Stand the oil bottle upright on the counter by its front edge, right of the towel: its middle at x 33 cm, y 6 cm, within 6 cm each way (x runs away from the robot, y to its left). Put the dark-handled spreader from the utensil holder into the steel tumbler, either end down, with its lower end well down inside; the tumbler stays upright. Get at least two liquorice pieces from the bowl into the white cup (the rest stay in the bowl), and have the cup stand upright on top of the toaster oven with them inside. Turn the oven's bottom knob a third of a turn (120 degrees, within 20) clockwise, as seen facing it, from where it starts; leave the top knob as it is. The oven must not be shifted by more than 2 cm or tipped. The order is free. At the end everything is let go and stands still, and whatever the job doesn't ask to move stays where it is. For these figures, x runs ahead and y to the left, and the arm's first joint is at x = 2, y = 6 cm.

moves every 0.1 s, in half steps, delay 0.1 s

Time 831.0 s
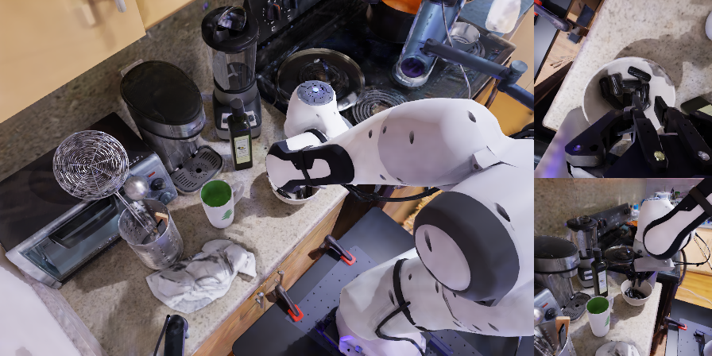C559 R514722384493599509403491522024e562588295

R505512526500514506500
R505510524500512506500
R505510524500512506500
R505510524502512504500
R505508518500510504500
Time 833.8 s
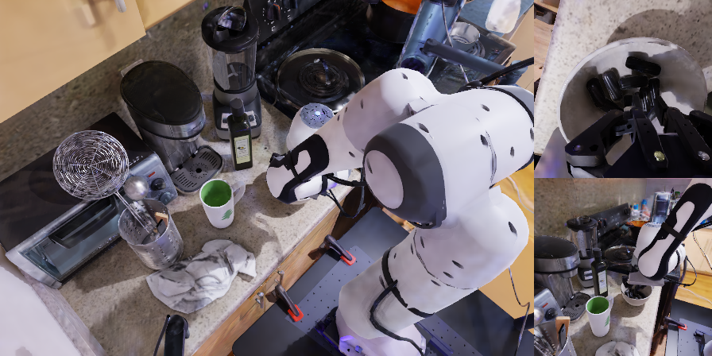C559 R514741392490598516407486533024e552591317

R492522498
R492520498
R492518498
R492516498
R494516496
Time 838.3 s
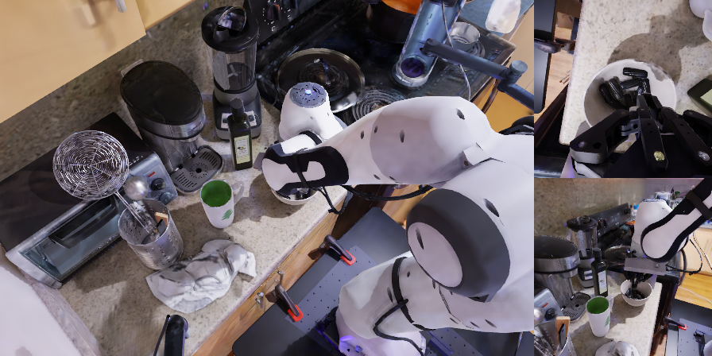C559 R511722383497599510413492549012e560588295

R456424470492552492490
R455424474492552492490
R447426475492554494490
R440430473492554498490
R422442472496554502490
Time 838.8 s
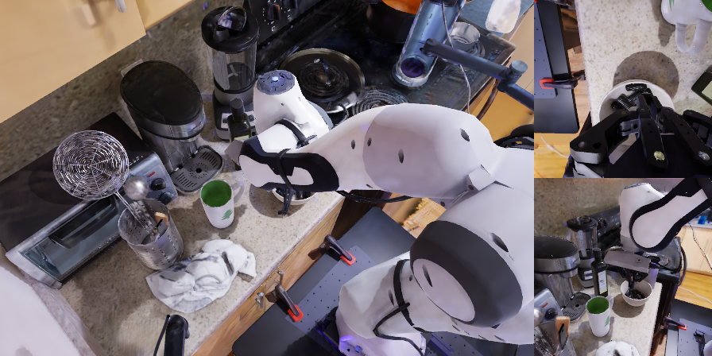C559 R504713376506600502434502575012e559588290

R408452473498554504490
R423464480498540506490
R417472483498538506490
R409476483500542508490
R419476486500534508490
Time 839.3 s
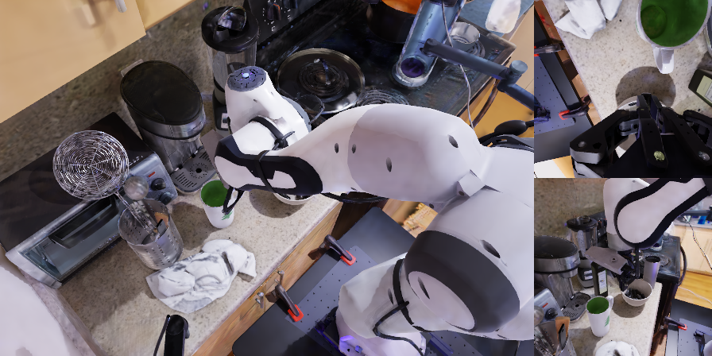C559 R492709372507600500459503591012e557588290

R409476483500538508490
R405476483500540508490
R411476487501536510490
R417476489501532510490
R425476492501528510490
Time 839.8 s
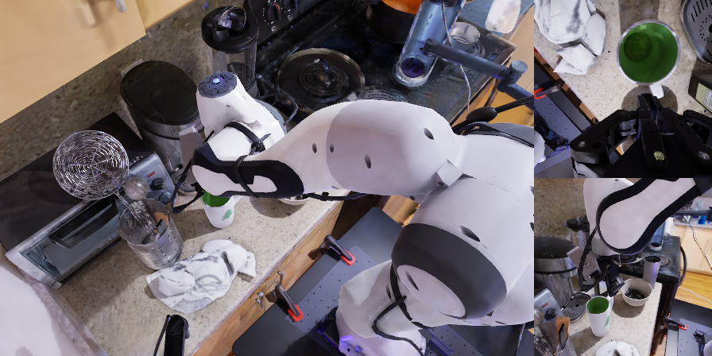C559 R479709369506600500482501598012e553588294

R432476494500524508490
R438476493500520508490
R446476495500518508490
R456476498500514508490
R460476500502512508490
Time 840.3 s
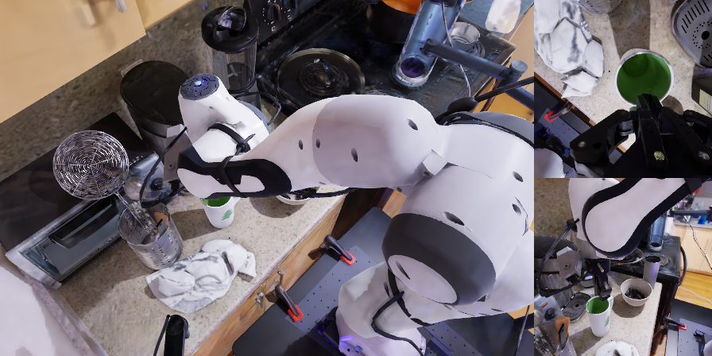C559 R471709367504600499496501600012e551588298

R460476500502510506490
R460476498502510506490
R458476498502510506490
R466476500504506506490
R472476504504502506490
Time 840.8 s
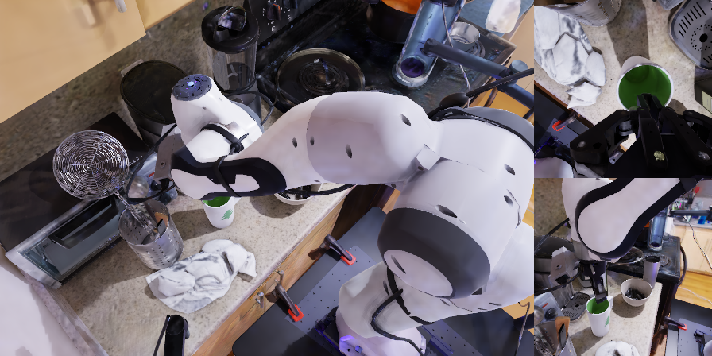C559 R467709366504600498503502600012e549588300

R478476505504500506490
R480476507504500506490
R480476507504500506490
R480476505504500506490
R482478505
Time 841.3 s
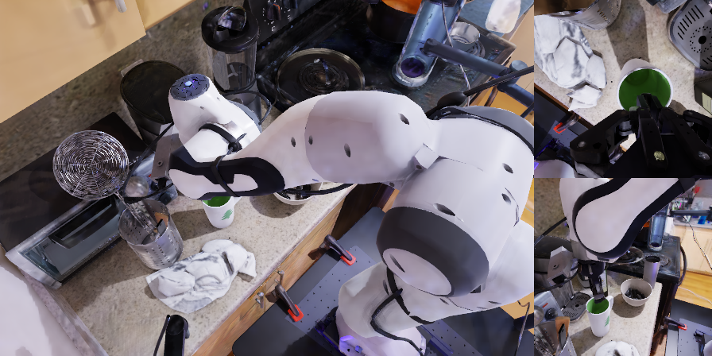C559 R466708366503600499504501600012e549589300

R488484501
R496490498
R502494498
R504496496
R504498496
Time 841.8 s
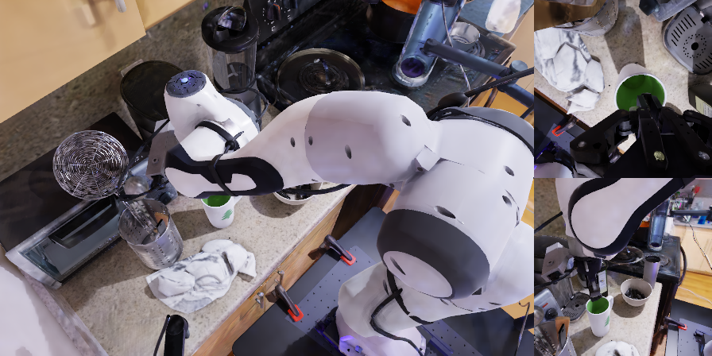C559 R464706367501600500504500600012e549588299

R504500496
R504502496
R506504496
R504504496
hold
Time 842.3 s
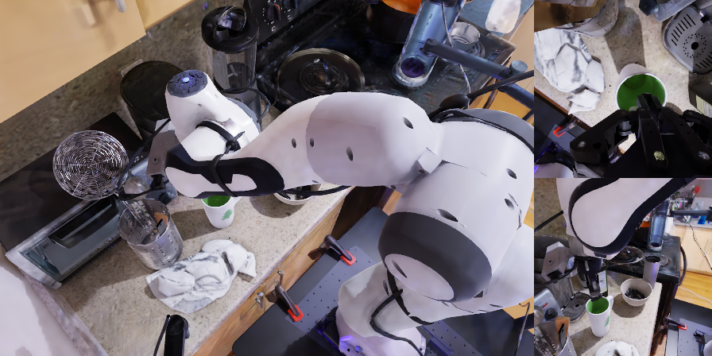C559 R464706367501600500505500600012e549588299

hold
hold
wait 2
R498510502
R496522500
R496548500
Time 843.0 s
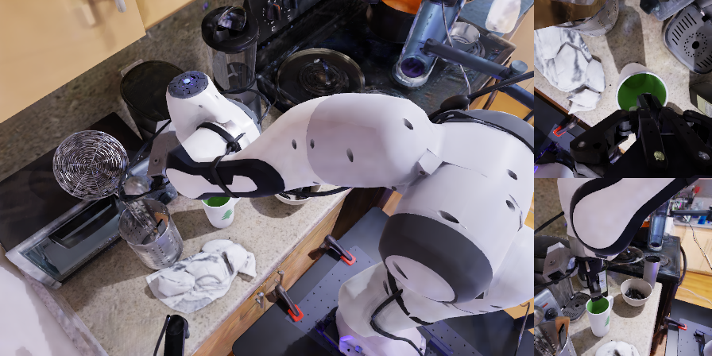C559 R464706366501600500505500600012e549588299

R492570500
R492582502
R494584506
R494570508
R494554508
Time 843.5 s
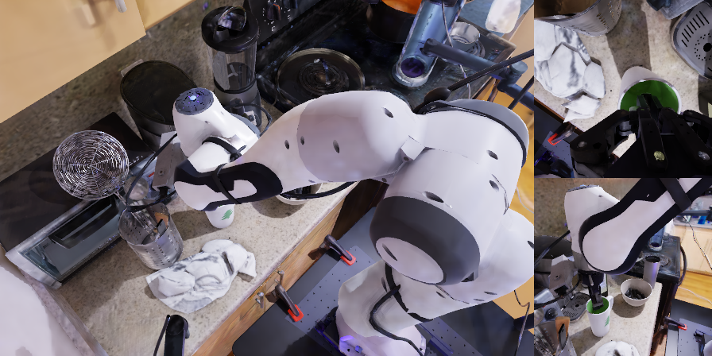C559 R464717365500600500503500600012e547589303

R492534508
R494520508
R494512508502502496514
R496508508502500496510
R496508508502500496510
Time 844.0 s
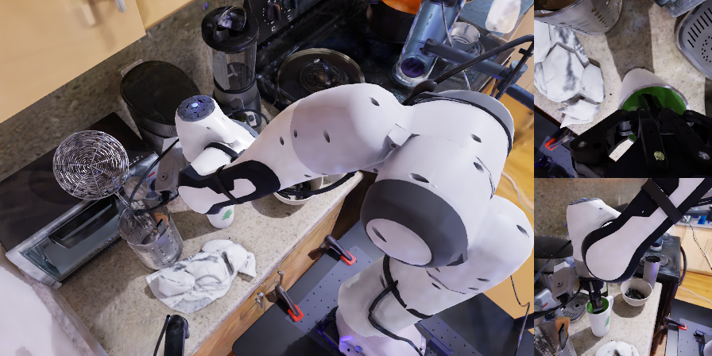C559 R464721365500600499504501600017e546590308

R494508508
R494506508
R492506506
R494502504
R496500502
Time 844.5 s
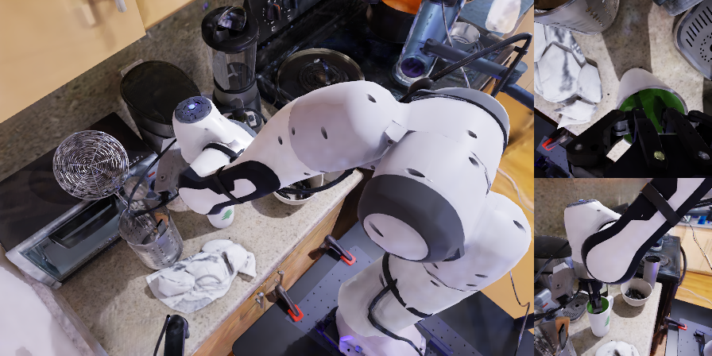C559 R464722366501600500504500600022e545590309

hold
hold
R504498500
R506484498
R506470498
R510436499
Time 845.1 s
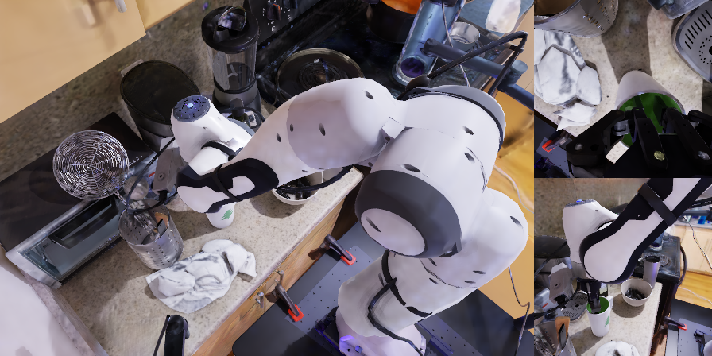C559 R463722367501600500504500600022e545590309

R514406499
R540406502502502504500
R564418504504502506500
R591452507504502508500
R609482508504502508500
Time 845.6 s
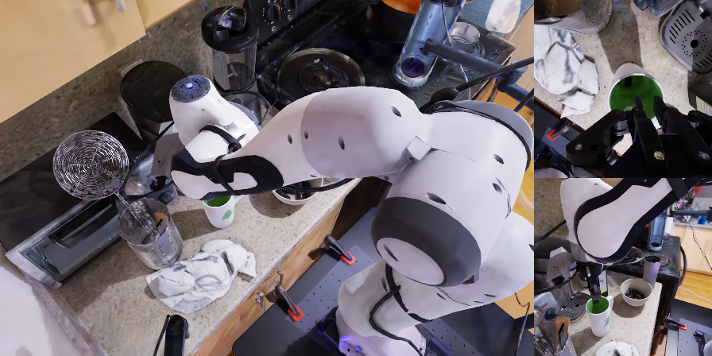C559 R466710370501600502506498600022e549589301

R612502506505502510500
R609512508507502512500
R605514510509502514500
R601514510509502514500
R597518513507504514500
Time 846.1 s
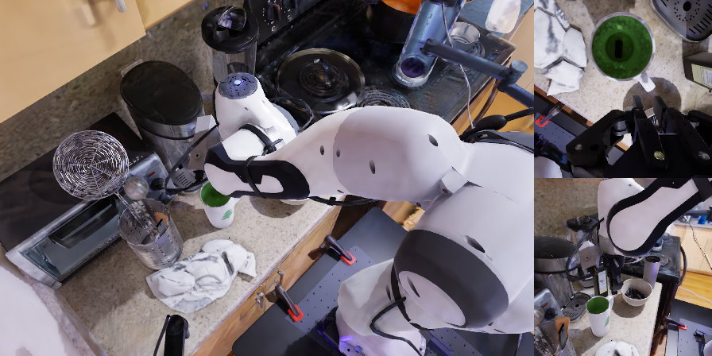C559 R485711374499600504508496600022e555588291

R593524515505508516500
R587528517505508516500
R583536521503512516500
R579540524501514516500
R575544524499514516500
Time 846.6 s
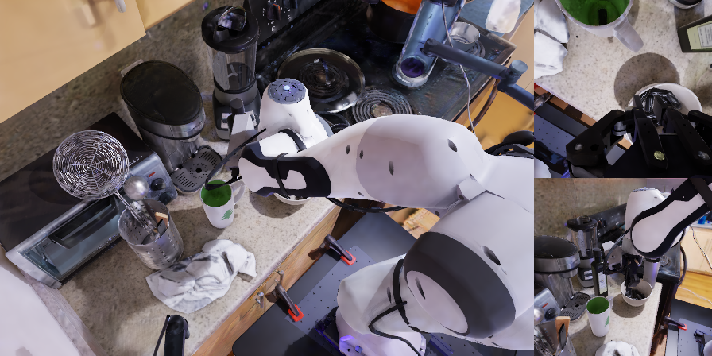C559 R503717379493600506516495599022e558588289

R551532515499510514500
R545532516499508512500
R539530514501508512500
R537530514501508512500
R537530514501508510500
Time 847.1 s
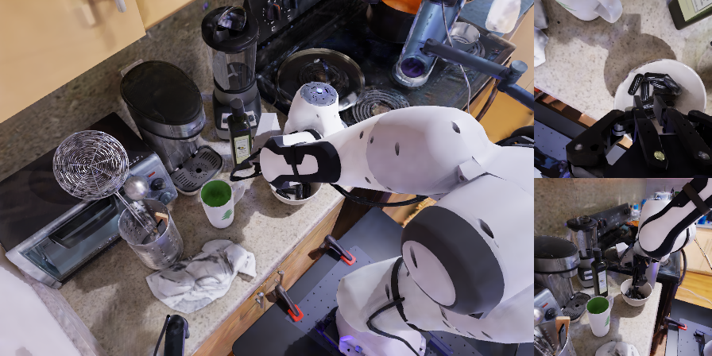C559 R512722382489599505523498597022e558588292

R533526512500506508500
R527520509500504508500
R520516507500504508500
R518514505500504508500
R518514505502502508500
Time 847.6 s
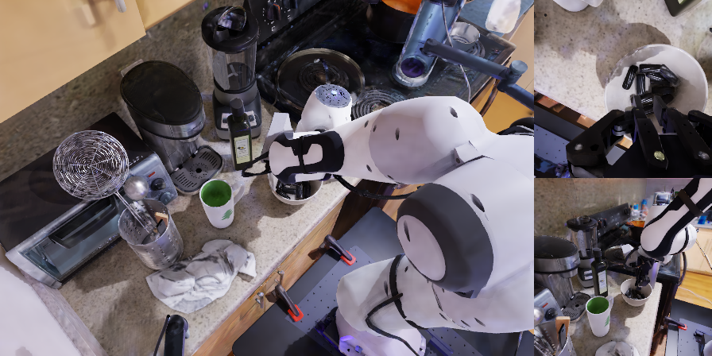C559 R517726384487599504527499596022e558588296

R518514505502502506500
R520514505502502506500
R516510503502502506500
R512506501502502506500
R508504500
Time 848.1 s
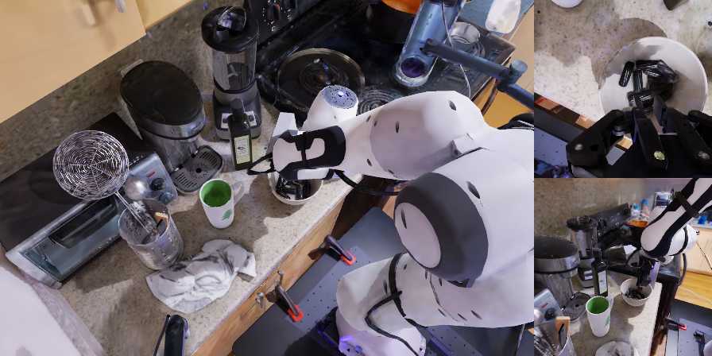C559 R519728386486599504529500596022e558588298

R506502498
R506502498
R506502498
R506502498
R502500496
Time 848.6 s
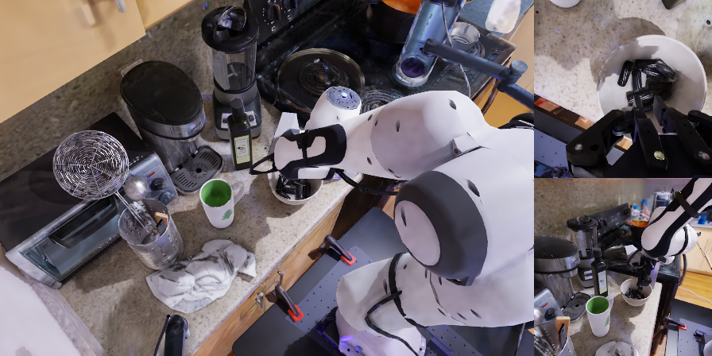C559 R520728386484599505529500596022e558588299

hold
R496498496
R496496498
R496496498
R498496498
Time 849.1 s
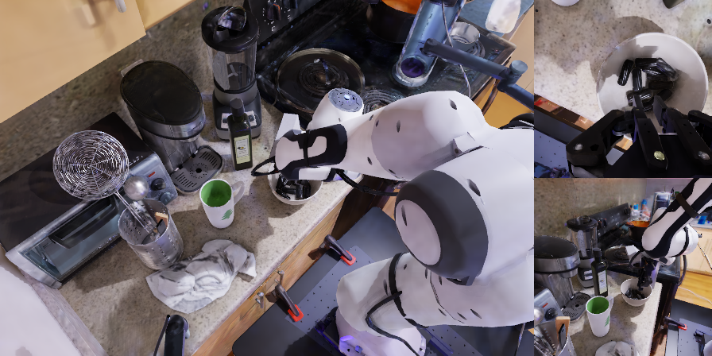C559 R520729386484598505529500596022e559588299

hold
hold
hold
hold
hold
